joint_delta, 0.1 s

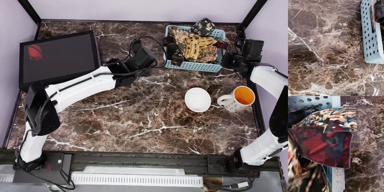R joints 0 106 64 -4 -7 8, 482 -410 81, 69 8 -72, -9 -98 -19, 9. L joints -53 130 112 -35 -24 -48, 404 -22 128, 65 -20 -73, -3 -97 24, 30. Camera -6 -36 824, 36 1 -93, 3 -100 0

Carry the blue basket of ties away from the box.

R451562582484466450491 L493471497515501497499
